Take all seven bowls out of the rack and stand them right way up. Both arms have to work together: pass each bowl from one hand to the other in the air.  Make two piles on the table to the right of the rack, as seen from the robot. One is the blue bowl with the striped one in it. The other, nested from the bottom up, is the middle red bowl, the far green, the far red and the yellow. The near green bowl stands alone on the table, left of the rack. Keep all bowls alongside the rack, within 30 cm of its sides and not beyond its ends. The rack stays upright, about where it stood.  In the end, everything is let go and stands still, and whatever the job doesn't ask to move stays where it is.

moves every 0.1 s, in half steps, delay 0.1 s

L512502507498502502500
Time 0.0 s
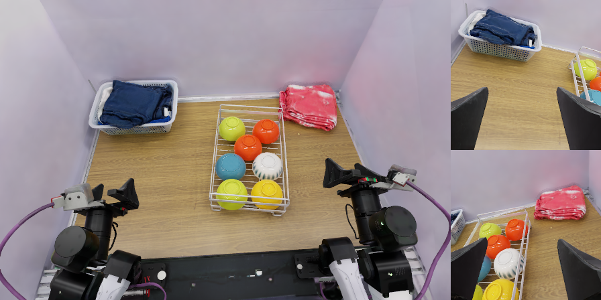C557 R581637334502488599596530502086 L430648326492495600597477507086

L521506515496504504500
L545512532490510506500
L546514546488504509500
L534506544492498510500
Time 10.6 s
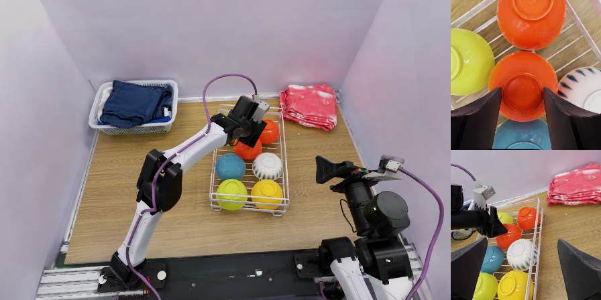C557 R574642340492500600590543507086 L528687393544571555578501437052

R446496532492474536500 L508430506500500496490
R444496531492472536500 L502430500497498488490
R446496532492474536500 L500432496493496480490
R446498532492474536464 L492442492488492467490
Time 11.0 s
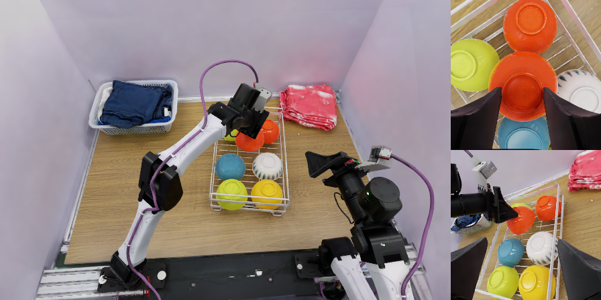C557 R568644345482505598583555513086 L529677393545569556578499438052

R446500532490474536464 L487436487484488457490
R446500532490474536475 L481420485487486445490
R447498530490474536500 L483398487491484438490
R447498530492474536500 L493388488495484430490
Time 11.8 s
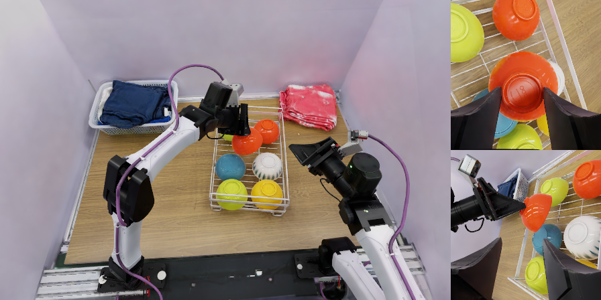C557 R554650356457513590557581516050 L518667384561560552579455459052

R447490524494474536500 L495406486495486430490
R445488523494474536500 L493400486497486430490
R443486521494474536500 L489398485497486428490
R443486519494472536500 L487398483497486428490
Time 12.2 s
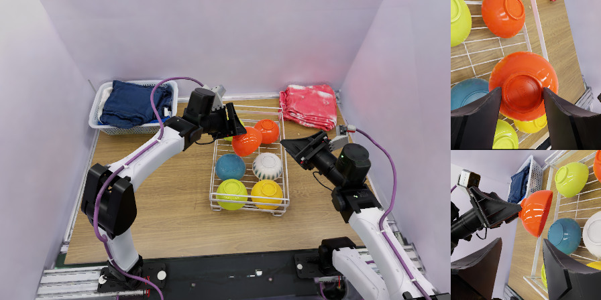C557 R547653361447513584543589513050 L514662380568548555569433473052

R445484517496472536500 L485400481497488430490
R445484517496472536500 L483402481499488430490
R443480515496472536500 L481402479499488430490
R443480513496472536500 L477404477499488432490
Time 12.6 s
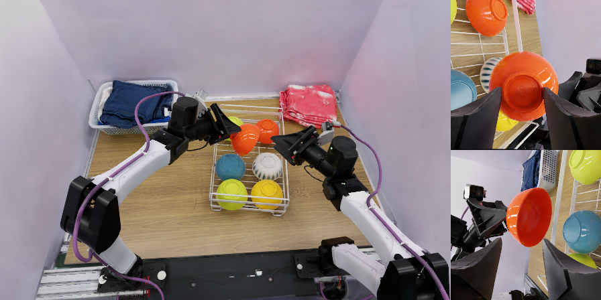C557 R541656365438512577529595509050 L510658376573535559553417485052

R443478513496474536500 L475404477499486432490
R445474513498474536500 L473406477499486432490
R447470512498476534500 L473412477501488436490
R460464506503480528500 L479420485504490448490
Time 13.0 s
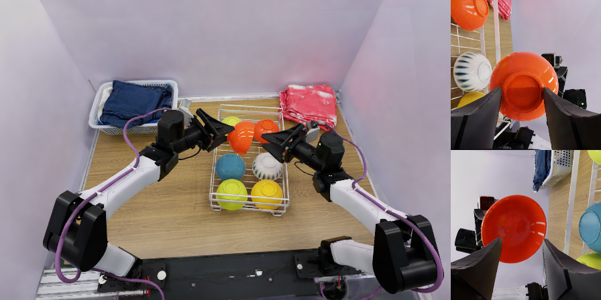C557 R533659369429508569514599502050 L506653371574521564530405496052

R466456502507482524500 L480426491506490454490
R470450503509484522500 L480432495508490460490
R470454505509486520500 L478440493508492464490
R472458505507486518500 L478444493507492468490
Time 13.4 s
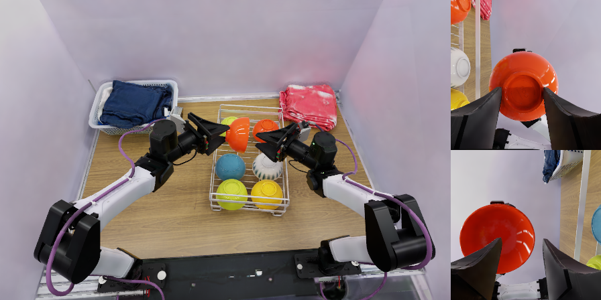C557 R529660371424504564504600499050 L503649368573511567513401502052

R478458501509490514500 L484448497509494474490
R480458501509490514500 L484450497509494474490
R480460501509490514500 L482454497509494474490
R478464503507488514500 L482458495509492476490
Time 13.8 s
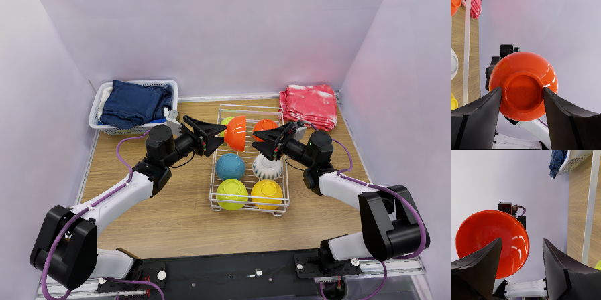C557 R526659371421501562499600497050 L501646366572506569503400505052

R482468503507490512500 L484458497511494480490
R486464499508492510500 L486454499513494483490
R490464498510494506500 L492456502515496487490
R490464498512494507500 L492462502515498489490
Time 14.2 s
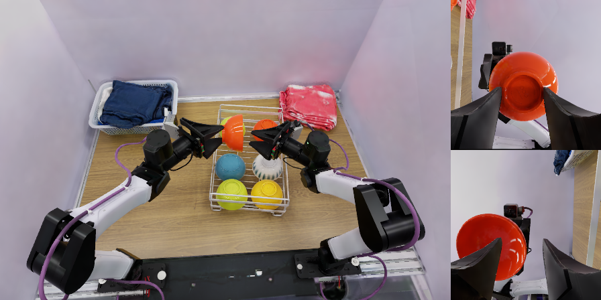C557 R525660372420499560495600495050 L500646366571503571498400507052

R490466498512496505500 L494464502514498491490
R492468498510496504500 L496466502512500491490
R494474498508496502500 L496470502512500493490
R498482500506498502500 L496476502510500494490
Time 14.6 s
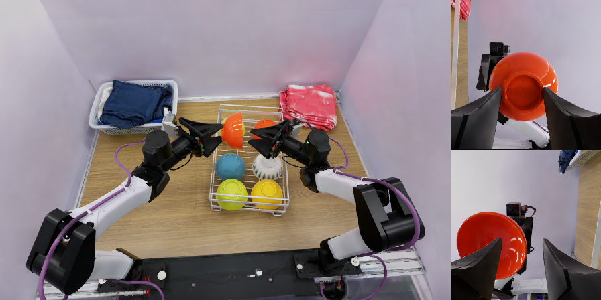C557 R524656372419495558493600498050 L499643366570499571494400504052

R498492498 L496484502506500496490
L498494500
hold
hold
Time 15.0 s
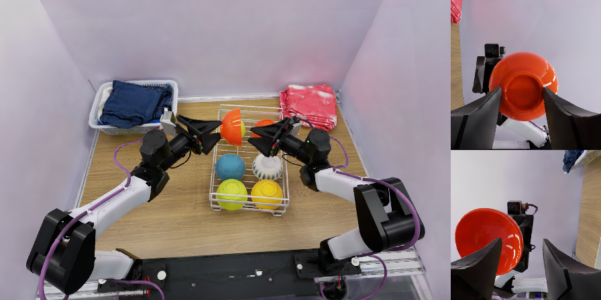C557 R524655372419494558493600500050 L499641366570495572492400501052

L502504500
L502504500
L502504500
L502504500
L502504500
L502504500
L502504500
L502504500
hold
L502504500
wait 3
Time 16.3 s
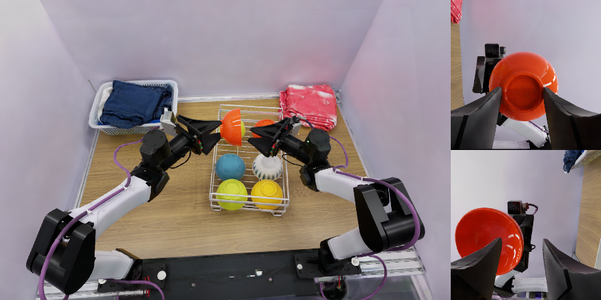C557 R523655372418494558493600500050 L499641366570496572493400501052

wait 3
R494500496
R488500493
R476500489
R472498489
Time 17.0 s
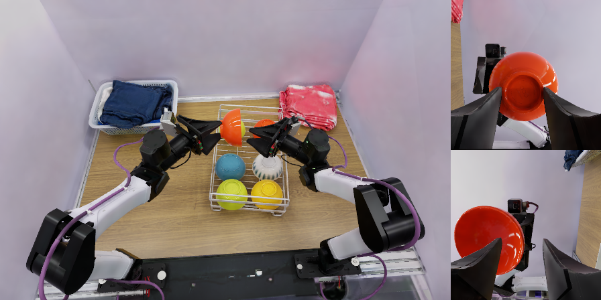C557 R521654370417493556492600500050 L499641366570496572493400502052

R472500493
R484502499498506500500
R490504504496506498500
R492506504496506498500
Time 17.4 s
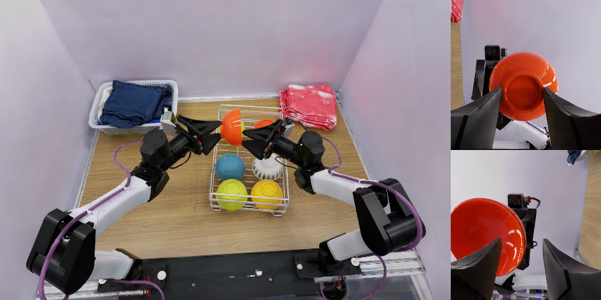C557 R517654368417493555492600501050 L499641366570496572493400502052

R490504502498506498500
R486502499
R488500499
R492500502
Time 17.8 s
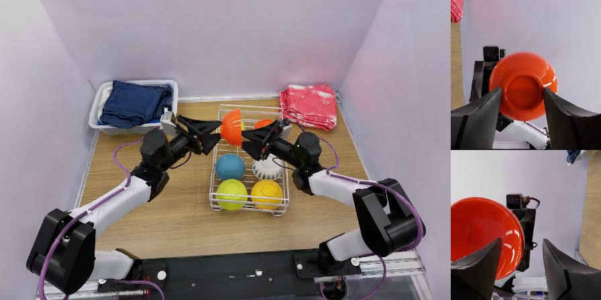C557 R514654367417494556492600499050 L499641366570496572493400502052

R494502502
R498502504
R500502506
R504504506
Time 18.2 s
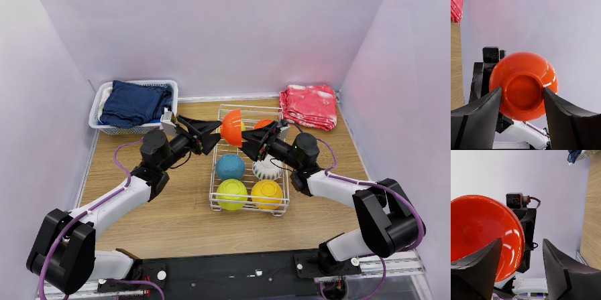C557 R513654367418493556492600499050 L499641366570496572493400502052

R504502506
R504502506
R504502506
R504502504
R502500504
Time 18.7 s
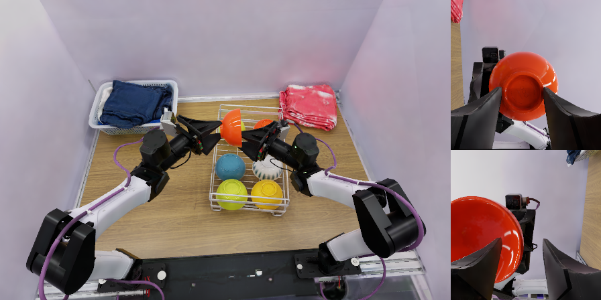C557 R513654367418494557492600499050 L499641366570496572493400502052

hold
hold
hold
hold
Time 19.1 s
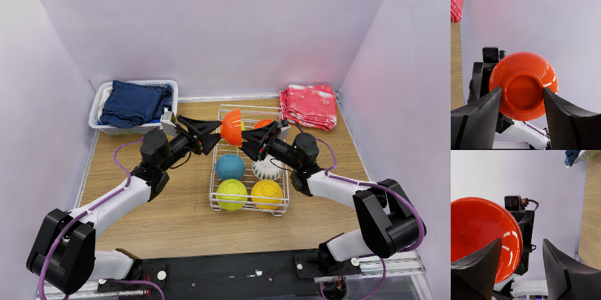C557 R513654367418494558493600500050 L499641366570496572493400502052

hold
R500498500500500500460
R500498500500500500460
R500498500500500500462
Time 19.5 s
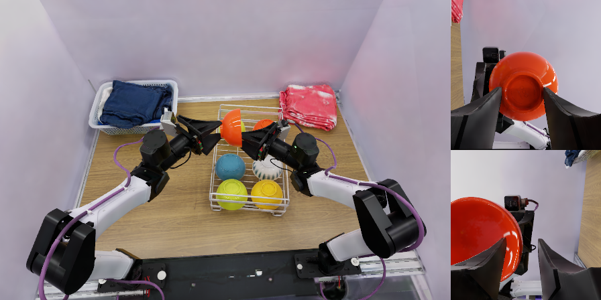C557 R513654367418495558493600500025 L499641366570496572493400502052

R500498500500500500488
R500498500500498500495
L500496500
L500496500
L500496500
hold
L498496500
L500496500502500500515
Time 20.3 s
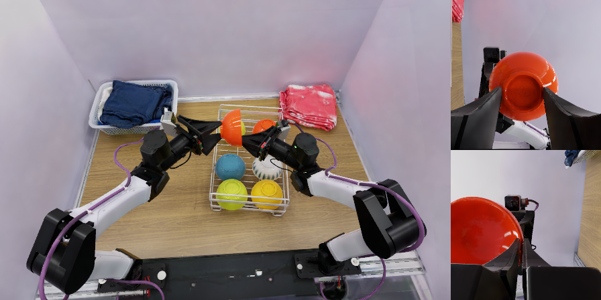C557 R514654367419495558493600500004 L499642366570497572493400502052

L500496500502500500515
L500496500502500500515
R500494500
R500494500
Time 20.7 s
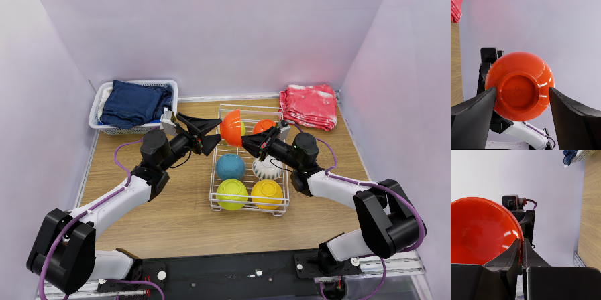C557 R513655367418496557494600499004 L499641366570495571492400501066

R500494500
R500494500
R504496502 L494504500
R510496504502502498496 L488504499
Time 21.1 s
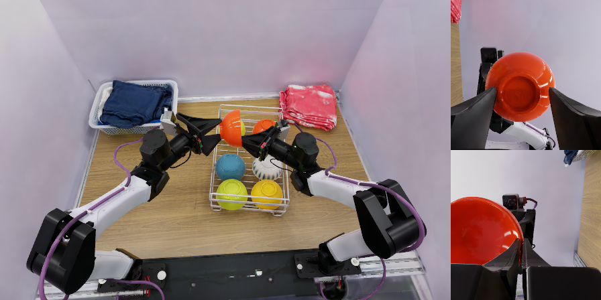C557 R513655367418495557494600499004 L499641366570495571492400501066

R526500507500502490496 L476506499500500504500
R542500510501504484496 L462508500502502506500
R561502513499504474496 L454514500503506514500
R571506513500502466496 L454520498507512522500
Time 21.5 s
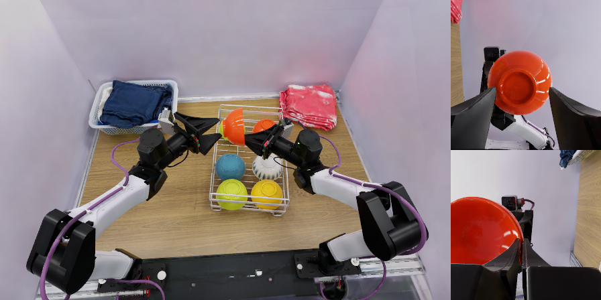C557 R519654369419499559499600500004 L495640367570495571493400500066

R577516514496500460496 L470534493510520535500
R578528512492498456496 L486542491512526543500
R576542510488496453496 L504550492514532549500
R574550507486494453496 L514566495512532553500
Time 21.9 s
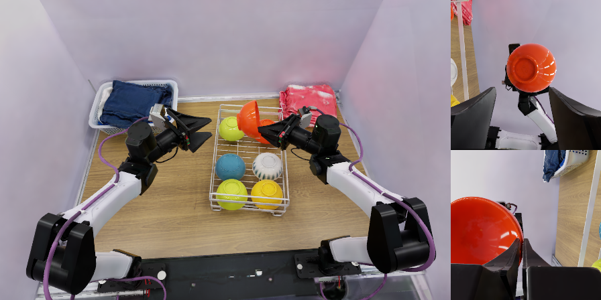C557 R530651374422510562515599502004 L491641368575499566505400493066

R576552506486494453496 L520584499509532555500
R576556506486494453496 L522592497507530556500
R576564508484494453496 L522590497509530556500
R574570505482494455496 L524586493509532556500
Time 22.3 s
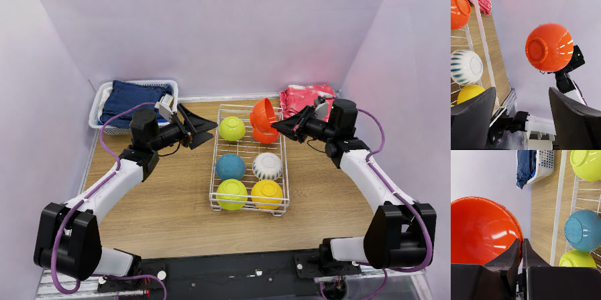C557 R545653380429529564539592501004 L495647370583513554528406481066

R574570505482494455496 L524584491509532556517
R576566504482496455496 L527588487509534556517
R578564508484496455496 L523590483507534556512
R580564508484498455496 L521590483507532556500
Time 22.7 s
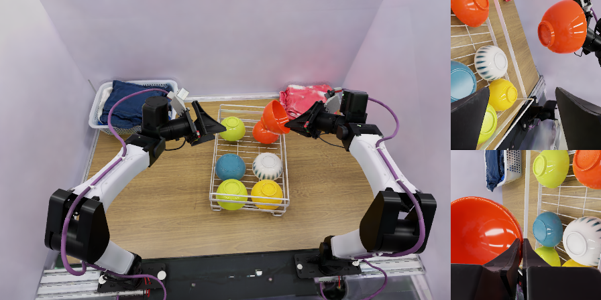C557 R557658384436545562557582499004 L500653371585529544545417467083

R580568510484500455496 L517590483507532556500
R580570508484500455496 L515588483507530558500
R580570508484500455496 L511590486509530558500
R582568510486500455496 L507590486509528560500
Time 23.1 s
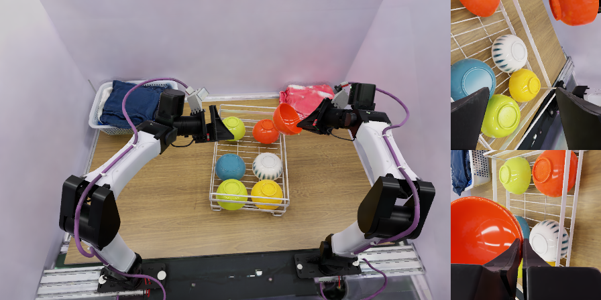C557 R567663388447558562572570497004 L505660371583543535555430454083

R580570512486500455496 L505590484509528560500
R580570512486502455496 L501590484509528560500
R578574512488502455496 L499588484509528560500
R578574510488502455496 L495588486509528560500
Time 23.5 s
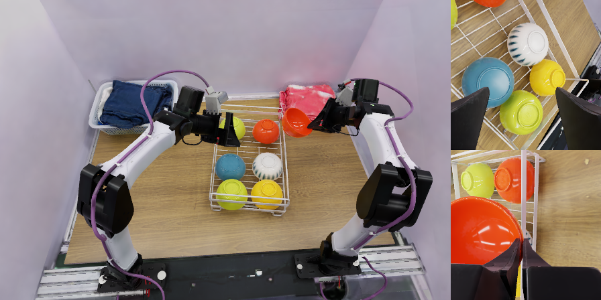C557 R578670392461569561585553495004 L509667372576558529562449440083

R576578510488502455496 L493586486507528562500
R573580513490504453496 L491584486509528562500
R569586515492504456496 L487584483509528562500
R563586517494504460496 L481582481507528560500
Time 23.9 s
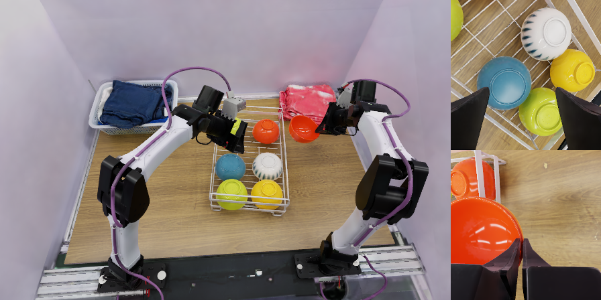C557 R588679394476577559594534493004 L513675373564572526563470428083

R548578510493502470496 L475566483504522550500
R536582502491502478496 L473558485502518544500
R526578497493502484496 L471550485500514538500
R522574495493502488496 L475544485500512534500
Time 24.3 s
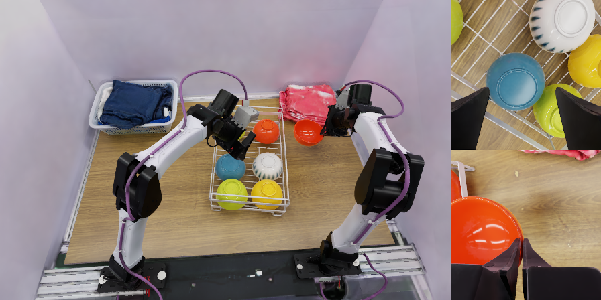C557 R595687397489580559598520492004 L514683373551583524558488420083

R518570495492502490496 L479542483499512532500
R516558495494502492496 L479538481497510528500
R512554493494502494496 L479536481495508526500
R511550488494502496496 L477534481495508524500
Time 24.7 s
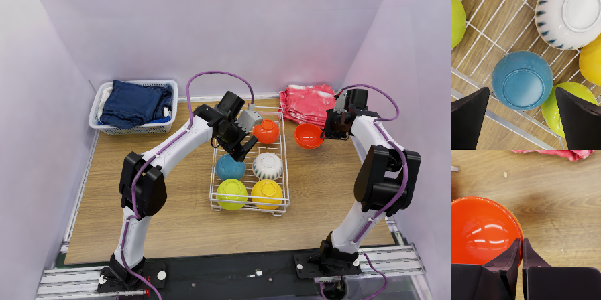C557 R597692398492580559598516492004 L514685373545586525555495417083

R509552488492502498496 L479532483495506522500
R509554486492502498496 L479532483495506522500
R509556486490504498496 L481532481495506522500
R509554484490504500497 L481530481493506520500
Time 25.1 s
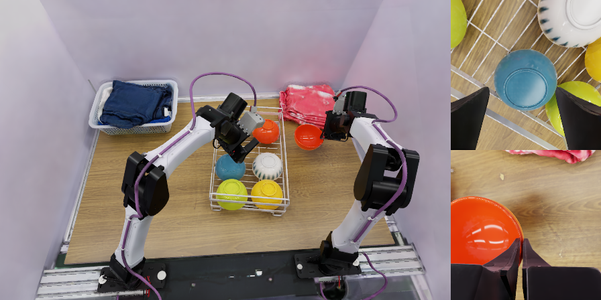C557 R597694399492580560599515493004 L514687373542587526554499416083

R507546484490504500496 L481528481493506518500
R505540482492502500496 L479524481491504516500
R505536482492502500496 L479524481491502514500
R503536480492502500496 L481522481491502514500
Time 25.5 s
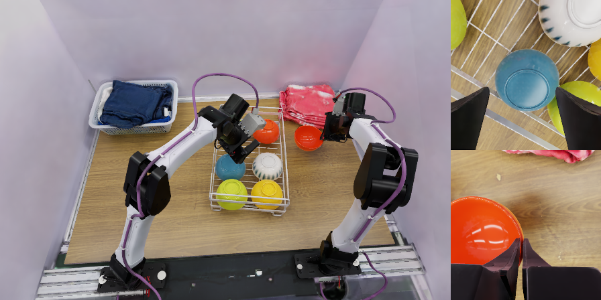C557 R598696399493580560599514492004 L514687373541588526553501415083

R503534480492502500496 L481522481491502514500
R503530482492502500496 L483522481491502512500
R502520490494502500496 L487516485494502510500
R502508498 L492508492496502504500
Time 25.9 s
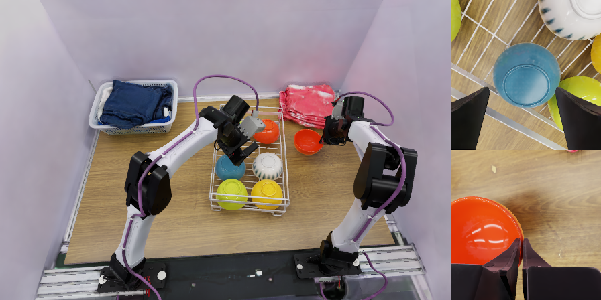C557 R598700397493582557599514491004 L512689372537590523552501415083

L496504496
hold
hold
hold
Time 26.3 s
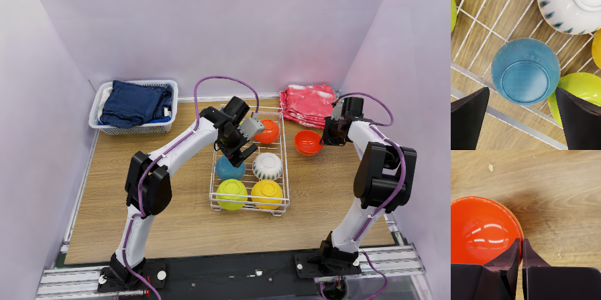C557 R598701397494582557599514491004 L512690371535591522551500414083

R498506500 L500506500
R498512500 L500510498
R496522498 L500520498
R496528498 L500528496
R496528500 L500528496
R496520502 L502516500
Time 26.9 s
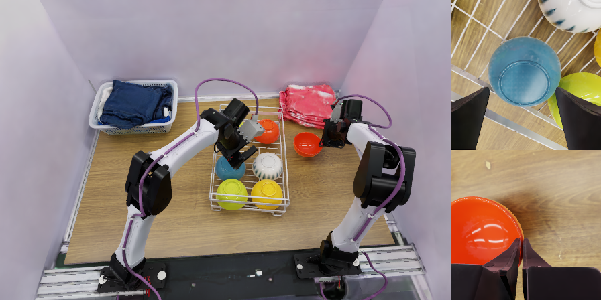C557 R598704396494583556599514491004 L511694370534592520551500414083

R496514504 L506510502
R496514504 L506506502504498494500
R496516504 L504512500
R496516502 L502508500
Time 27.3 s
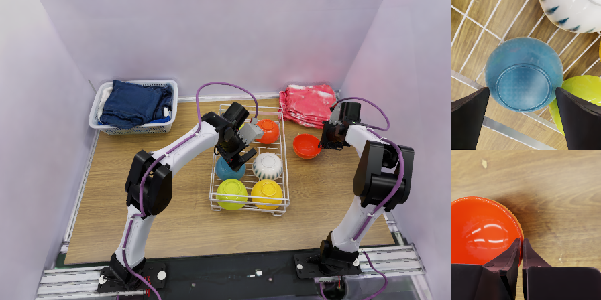C557 R598706396494582557599513491004 L511696370534592520551500414083

R496514502 L504500500504498496500
R494514500 L504502500504498496500
R494514496 L504502500
R494512494
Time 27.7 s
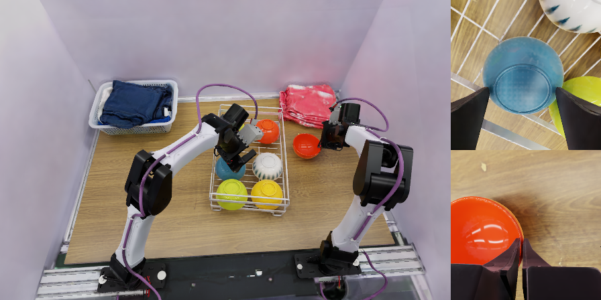C557 R599707397494581558599513491004 L511697370534592520551499414083

R494512494
R494512492
R494512492
R494512492
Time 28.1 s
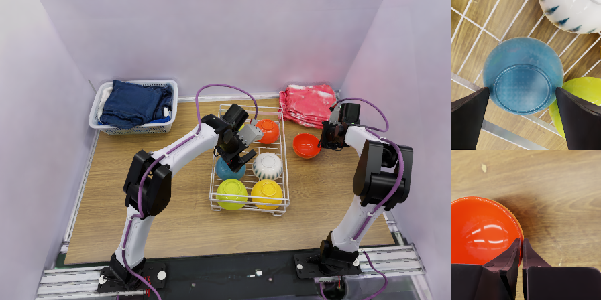C557 R599707398494581558599513491004 L511697370535591521551500414083

R494512492
R496512492
R498512492
R498512492
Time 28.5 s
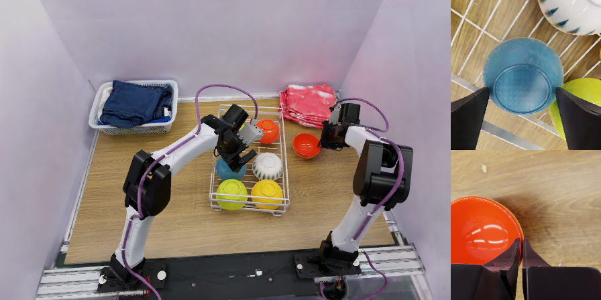C557 R599707398494581559599513491004 L511697370536591521551500414083

R498512492494500500520 L500502500500498500460
R498512492494500500520 L498502500500498500460
R498510492494500500518 L496506496498498502460
R498496498 L494514494496500504460
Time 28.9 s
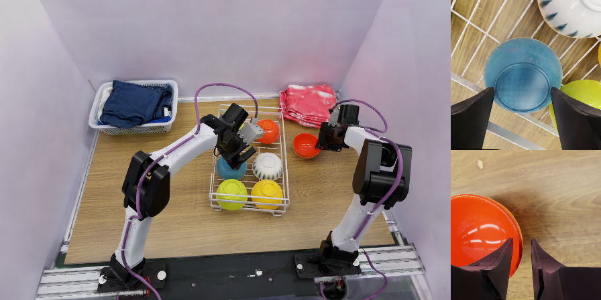C557 R599710396494583556599513491023 L512696371537590523551501414071

R500482504 L494514494496500504460
R500480508 L494514494496500504460
R500480508 L494514494
R500476508 L496510496
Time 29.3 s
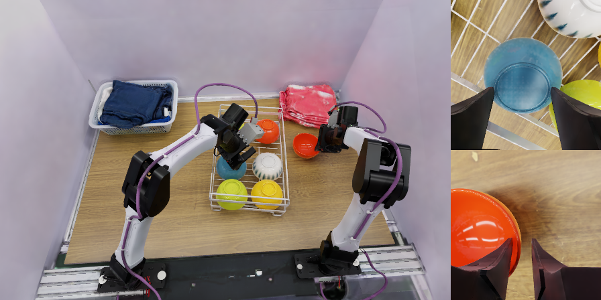C557 R598711395494584554599513490023 L512696371537590523551501414071

R500474510506500498500 L496508496
R502458510506500498500 L502502500
R504442510506500498500 L506496506
R504418510508500502500 L511484515
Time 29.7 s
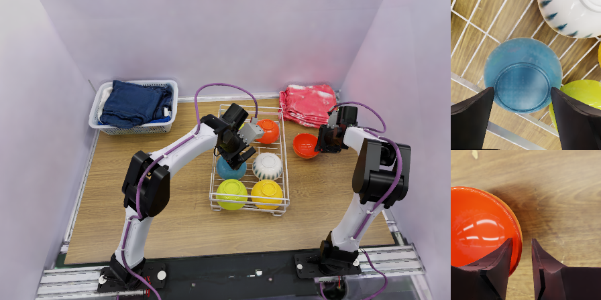C557 R598710395494585553599513490023 L512696371537590523551501414071

R502402510510500504500 L517472521
R490398504509500512500 L517450521
R478402497507498522500 L513430517498498500490
R461414488505498532500 L506412506498496494490
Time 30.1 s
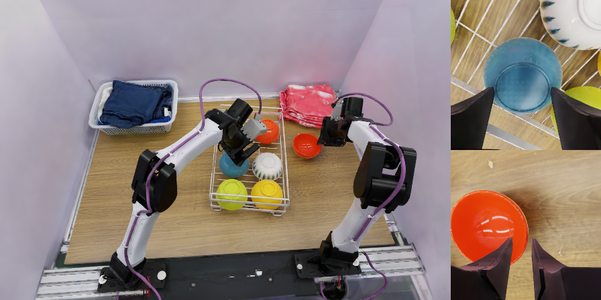C557 R598699396493583556599515491023 L515693374536591522551501414071

R449422482502500540500 L498404496494496490490
R439430477502500544500 L491414488487490481490
R433432477504500546500 L493422486481488471490
R429432481506500546500 L487438483474482463490
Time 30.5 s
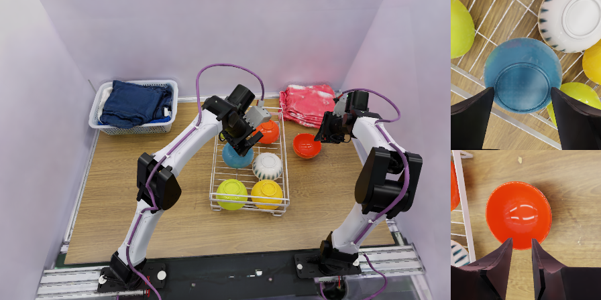C557 R591691393480581555595529492023 L517681375541588524553499415071

R425432480508500546500 L483436487470478457490
R421438476506498548526 L483424485470476451490
R415446472504498548526 L491404488477476443490
R411454470502496550518 L499394488481478437490
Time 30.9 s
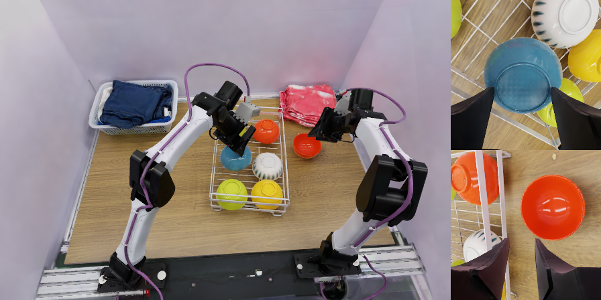C557 R583682391466574558588546492040 L514681374549586515561478424071

R409456472502496550500 L502390490483478435490
R413452478506496550500 L504392494483478435490
R415448482508498548500 L504396496481478435490
R415444482510498549500 L502400496481478437490
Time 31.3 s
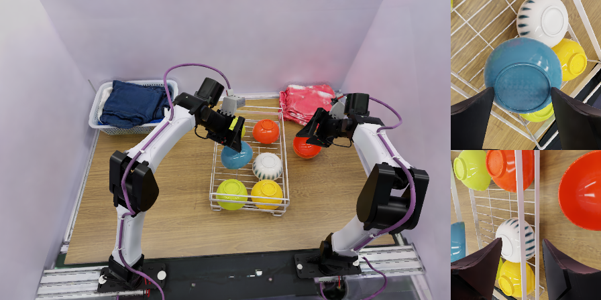C557 R570678385450565557575565491049 L511673372567573513563453439071

R417442484510496549500 L500398494481478437490
R417442484510496549500 L498394494483478437490
R419444486510496549500 L498390494485480435490
R419446484510496549500 L496388496487480435490
